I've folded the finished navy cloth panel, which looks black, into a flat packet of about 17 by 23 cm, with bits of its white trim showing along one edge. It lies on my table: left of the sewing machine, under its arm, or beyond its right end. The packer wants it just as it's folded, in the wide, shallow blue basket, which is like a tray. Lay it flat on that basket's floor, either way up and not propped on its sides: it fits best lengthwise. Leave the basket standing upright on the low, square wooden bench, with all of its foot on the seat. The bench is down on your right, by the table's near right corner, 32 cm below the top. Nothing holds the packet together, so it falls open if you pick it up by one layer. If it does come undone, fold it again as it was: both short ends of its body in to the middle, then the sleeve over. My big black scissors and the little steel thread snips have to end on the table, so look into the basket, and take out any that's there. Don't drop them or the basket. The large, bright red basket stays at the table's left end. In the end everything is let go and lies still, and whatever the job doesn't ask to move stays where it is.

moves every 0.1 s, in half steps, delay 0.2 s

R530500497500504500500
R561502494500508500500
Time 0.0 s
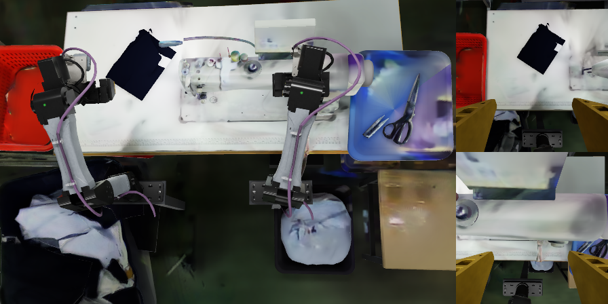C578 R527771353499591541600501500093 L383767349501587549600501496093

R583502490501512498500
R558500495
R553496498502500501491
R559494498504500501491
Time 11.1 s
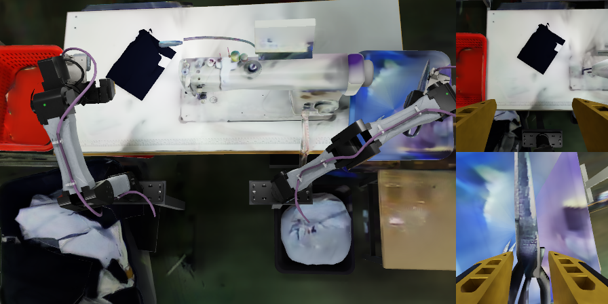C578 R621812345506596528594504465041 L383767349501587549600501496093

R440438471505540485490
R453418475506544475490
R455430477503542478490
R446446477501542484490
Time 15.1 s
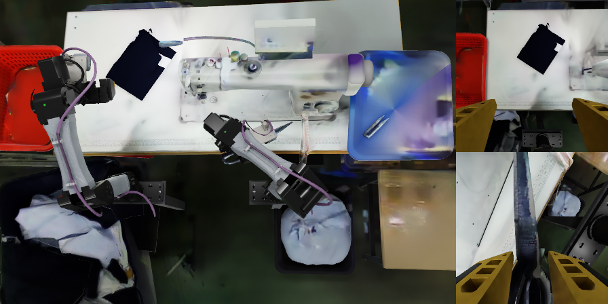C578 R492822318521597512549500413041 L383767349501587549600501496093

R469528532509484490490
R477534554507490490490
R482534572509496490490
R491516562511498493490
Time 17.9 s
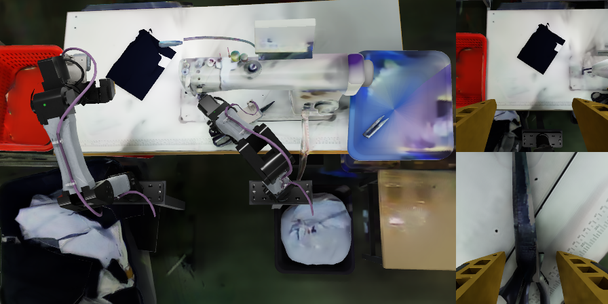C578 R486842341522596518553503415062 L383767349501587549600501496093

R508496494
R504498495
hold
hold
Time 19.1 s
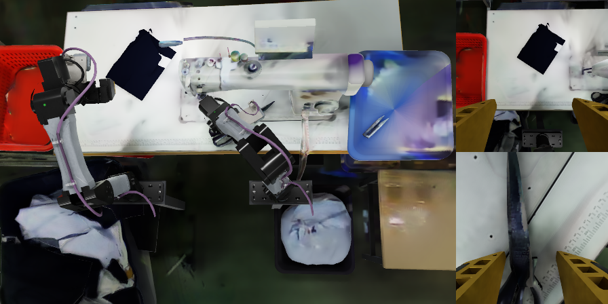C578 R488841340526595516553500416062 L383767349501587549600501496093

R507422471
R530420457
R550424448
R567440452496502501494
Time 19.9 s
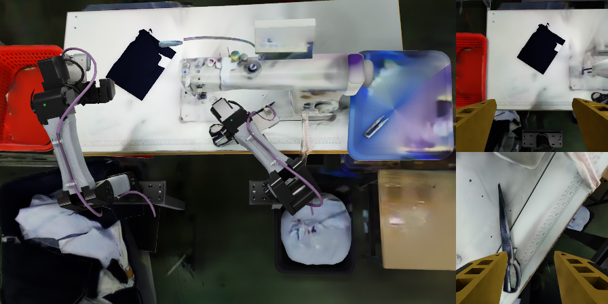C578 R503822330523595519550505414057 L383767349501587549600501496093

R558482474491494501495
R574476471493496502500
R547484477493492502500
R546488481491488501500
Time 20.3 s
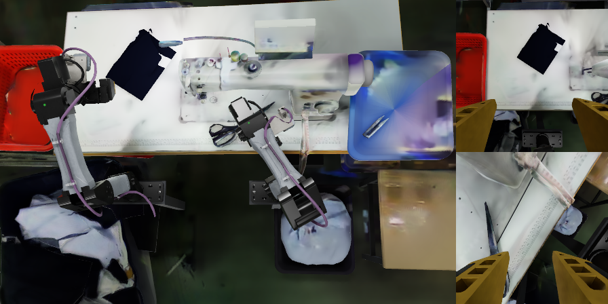C578 R514818327524595518548504412052 L383767349501587549600501496093

R553490483491488503500
R572484485492492504500
R573482487494486505500
R571484495494482505500
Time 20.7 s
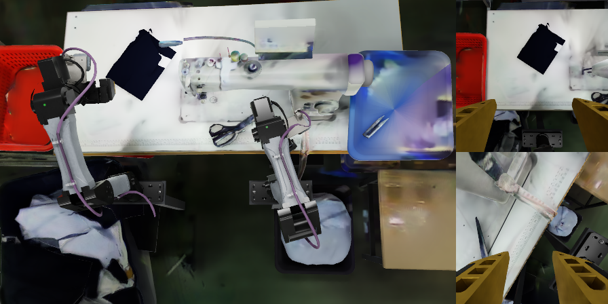C578 R525815323525596515546502411052 L383767349501587549600501496093

R570484503498478506500
R573482514503476505500
R575478528510474503500
R581472542512474502500
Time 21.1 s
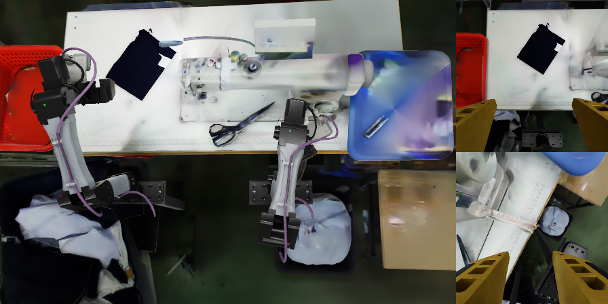C578 R538815317523597507544496410052 L383767349501587549600501496093

R560474550515474498500
R567474554518476497500
R578478554518478497500
R599470552520484496500
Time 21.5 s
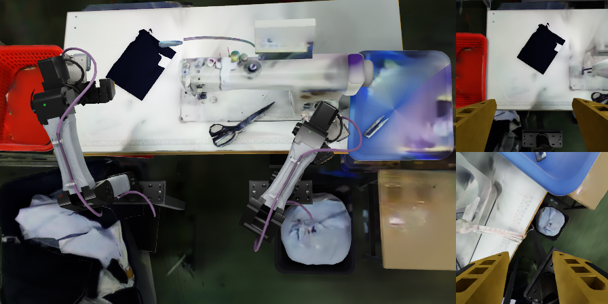C578 R547814316519598506549495413052 L383767349501587549600501496093

R578472554519484493500
R578476558519480493500
R586480559519480493500
R605480560516482495500
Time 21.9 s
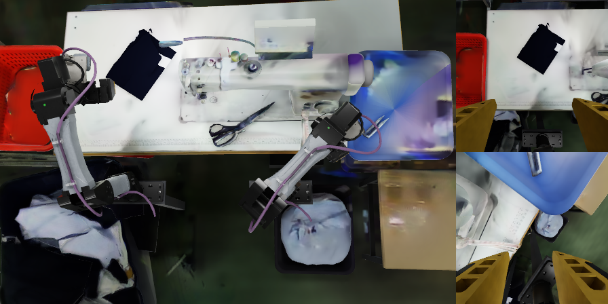C578 R557813317517598506551496414052 L383767349501587549600501496093

R614484563516482495500
R613486569516478495500
R612490571516478495500
R609496572514476494500
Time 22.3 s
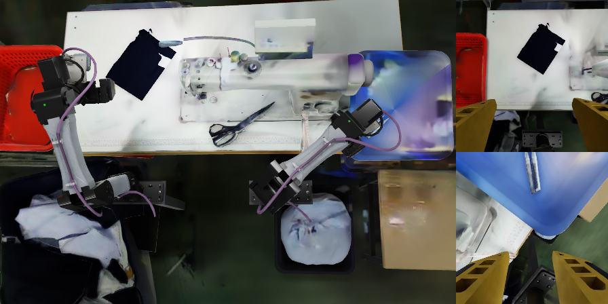C578 R570813321513599506555498417052 L383767349501587549600501496093

R609500572514476496500
R609502572513476498500
R602518570513478498500
R587528563512482495500
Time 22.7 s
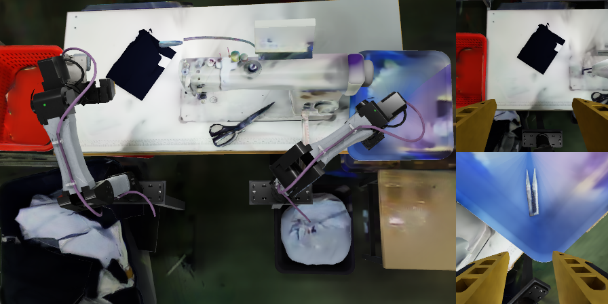C578 R584815327510599506562499422052 L383767349501587549600501496093

R569536555511484497500
R555534551514490494500
R550530547515492492500
R543526543518496491500
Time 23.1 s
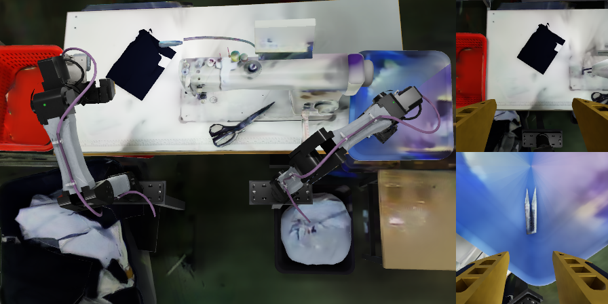C578 R591821331506600505568499426052 L383767349501587549600501496093

R537528541515496492500
R532530537514496494500
R527532534514496496500
R523534532511496497500
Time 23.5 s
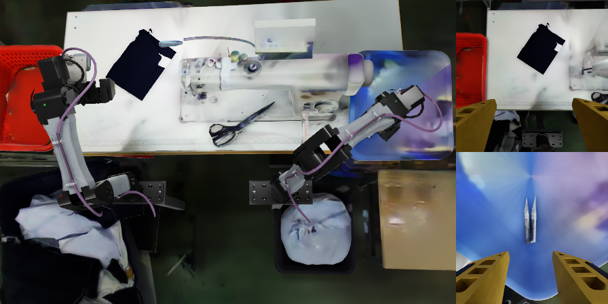C578 R594823333509599507568499427052 L383767349501587549600501496093

R523532532511496497500
R523532532511496497500
R521526532511498497500
R520522529511498497500
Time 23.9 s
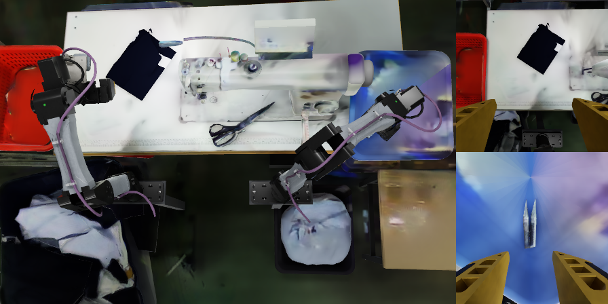C578 R594826334508599507568499427052 L383767349501587549600501496093

R520518529512498495500
R518516529511498497500
R517516526511498497500
R519514527511498497500
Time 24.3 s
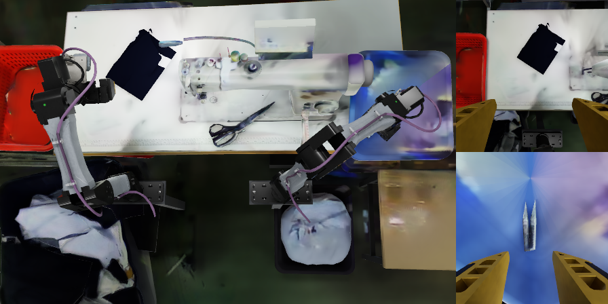C578 R595827334509599507568499427052 L383767349501587549600501496093

R516512524511498497500
R513506519509498499500
R508502513507498498500
R504500508
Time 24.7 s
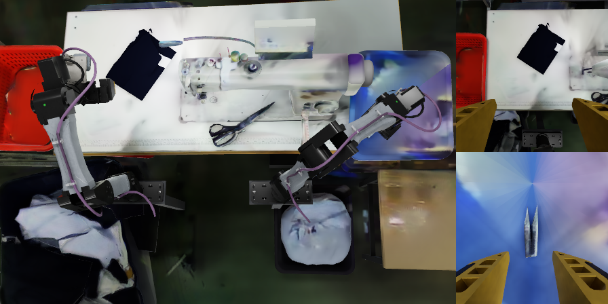C578 R596829337509599511569501427052 L383767349501587549600501496093

hold
hold
hold
hold
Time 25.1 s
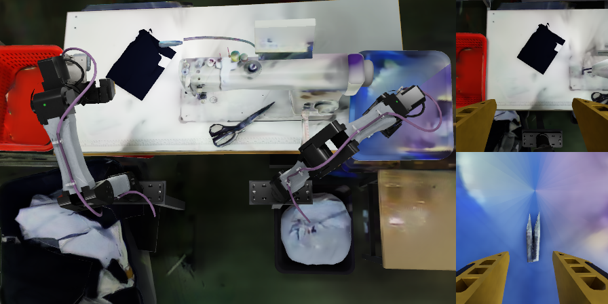C578 R597829338510599513569503428052 L383767349501587549600501496093

R497514495
R496528492
R497542491
R499546491
R506546495
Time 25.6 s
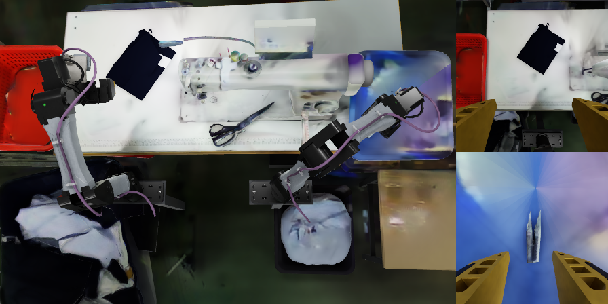C578 R596832337509599512569503428052 L383767349501587549600501496093

R507544498
R511534499
R511526499
R508520496
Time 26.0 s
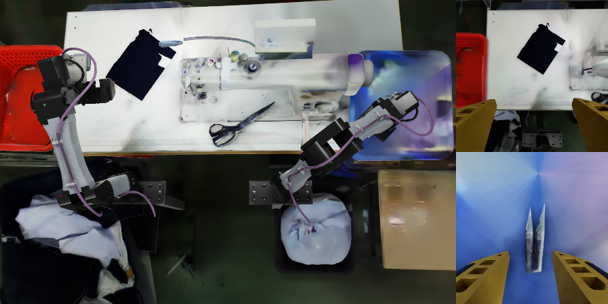C578 R596839337509599512570503428052 L383767349501587549600501496093

R502518494
R498514493497500501460
R496510492497500501460
R498508493497500501468
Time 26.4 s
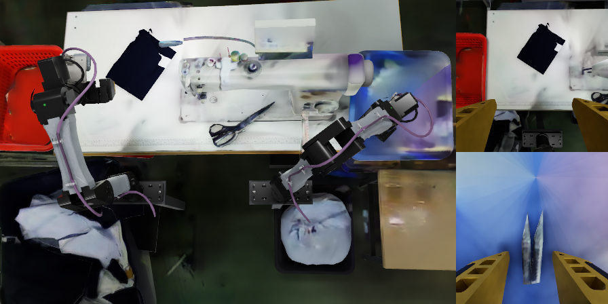C578 R597841337510599513570502428033 L383767349501587549600501496093

R498506493497500501477
R498506493497500501477
R498506493497500501477
R499492496
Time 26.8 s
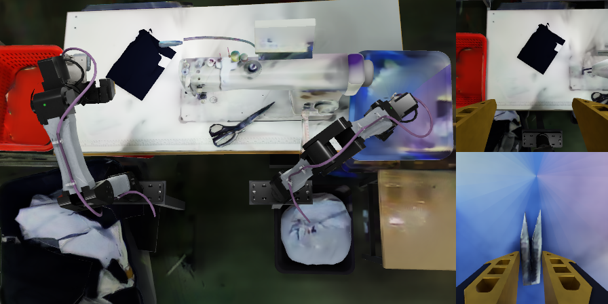C578 R597841337510599513570502429025 L383767349501587549600501496093

R501478496
R503450497
R508420500
R509388499
R504368495
R489350476
R475336459
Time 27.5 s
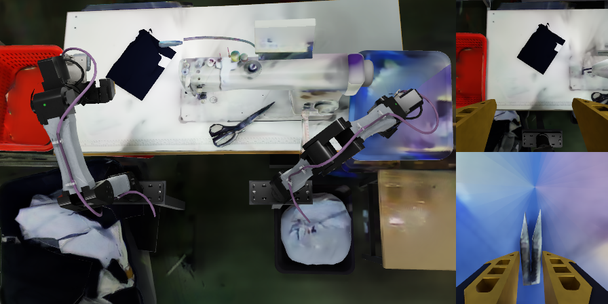C578 R598833338509599512570502429025 L383767349501587549600501496093

R474368463
R477412474
R479452485
R484468491
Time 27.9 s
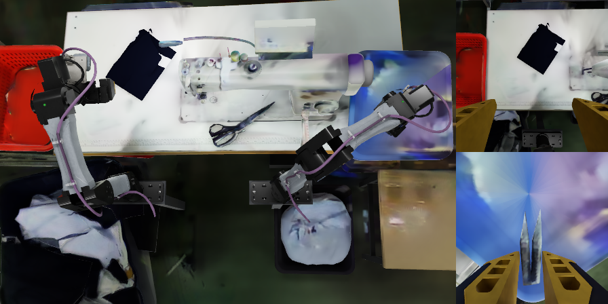C578 R598816334511599513570501428025 L383767349501587549600501496093

R491466495
R494464498
R498464499
R501468503504502495490
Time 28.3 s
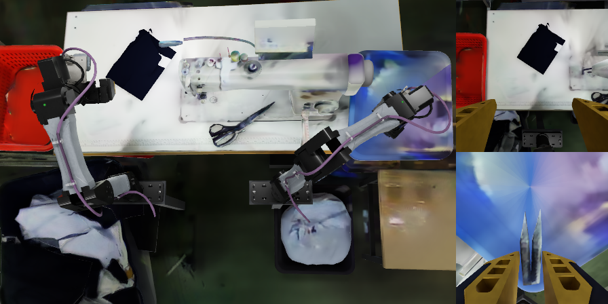C578 R595816333507599510570502429025 L383767349501587549600501496093

R501478503
R499492502
hold
hold
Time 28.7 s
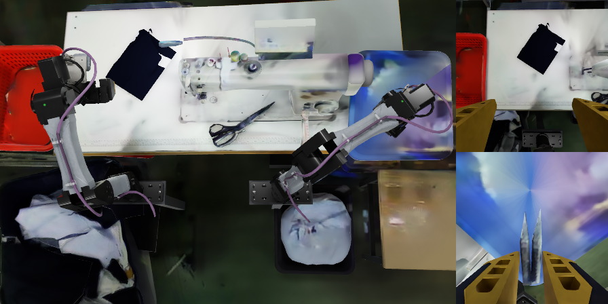C578 R596812333510599512570502429025 L383767349501587549600501496093

hold
hold
hold
hold
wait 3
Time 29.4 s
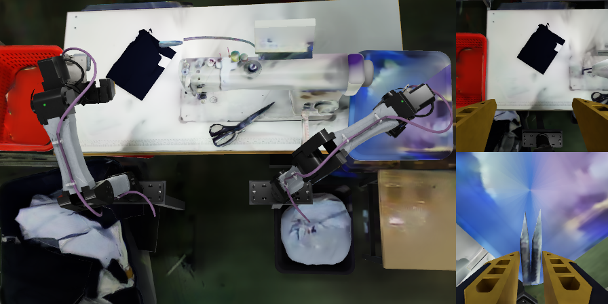C578 R596812333510599512570502428025 L383767349501587549600501496093

R472502489500508500490
R443504480503518499490
R421502471501526498490
R444492485502522492490
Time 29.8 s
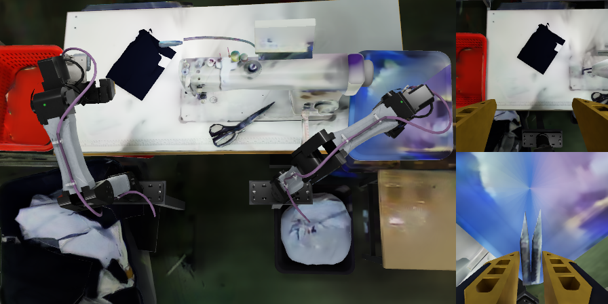C578 R592813331508599511567503426025 L383767349501587549600501496093

R451494489503524490490
R447502483500528492490
R431508474498532493490
R451502483498524493490
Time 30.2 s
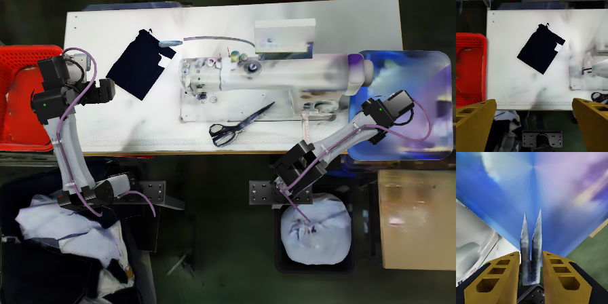C578 R580812328510599512558504418025 L383767349501587549600501496093

R453502483499526491490
R445508483497526495490
R425514479495528496490
R420510481495528494490
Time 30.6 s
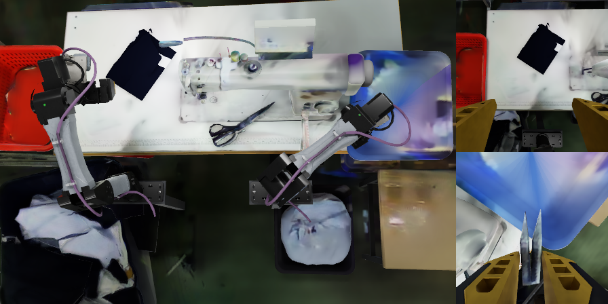C578 R570811325513598512548504412025 L383767349501587549600501496093

R419512479495530496490
R421518477492530498490
R421520477492530500490
R421522479490530499490
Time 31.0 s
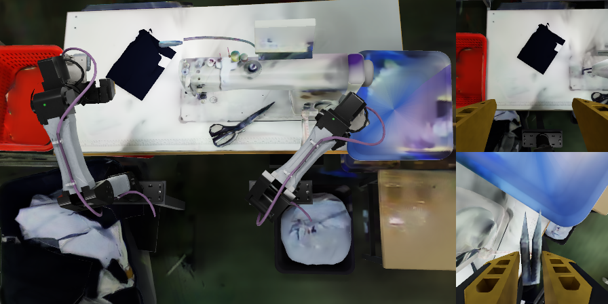C578 R556812325516598513540506409025 L383767349501587549600501496093

R424522481490528497490
R426524481490528497490
R428526482490528497490
R435526482491526495490
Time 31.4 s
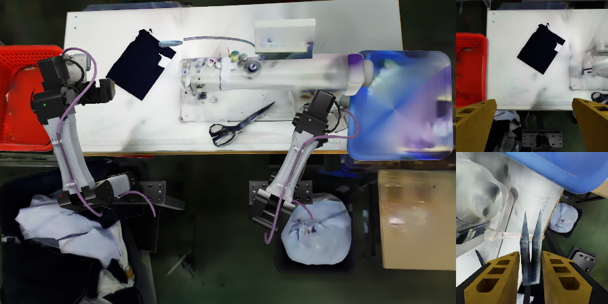C578 R541814326515598512533506406025 L383767349501587549600501496093

R436530484491524495490
R437532489492522493490
R445532489492520493490
R447538494490518493490
